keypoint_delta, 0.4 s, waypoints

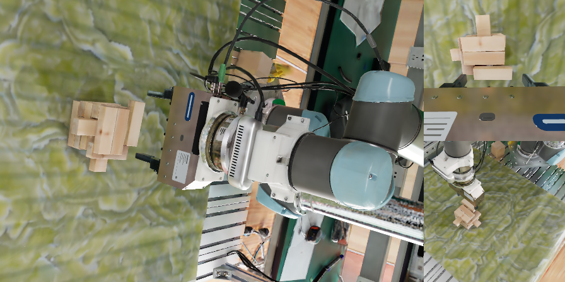R 515 535 -219, 0 100 0, 32 0 95, 92. Camera 640, 75 59 -32, 62 -79 0

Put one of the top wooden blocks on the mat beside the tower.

R500529497501500504498500496
